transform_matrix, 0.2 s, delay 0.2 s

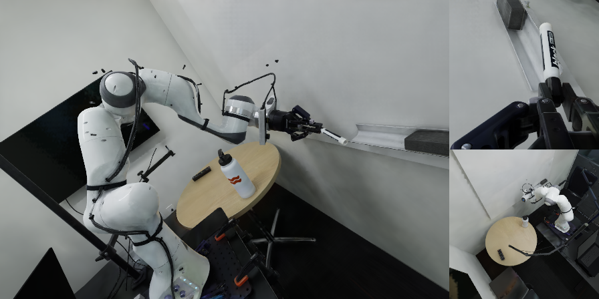R 628 -28 277, 37 -85 -39, -36 25 -90, 17. Camera 246 -612 647, 13 92 -36, 78 -32 -53
matrix: -0.857 -0.359 0.370 0.628 -0.470 0.253 -0.846 -0.028 0.210 -0.899 -0.385 0.277; gripper: 0.017

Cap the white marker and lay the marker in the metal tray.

matrix: -0.787 -0.444 0.428 0.645 -0.524 0.116 -0.844 -0.094 0.325 -0.888 -0.324 0.277; gripper: 0.000
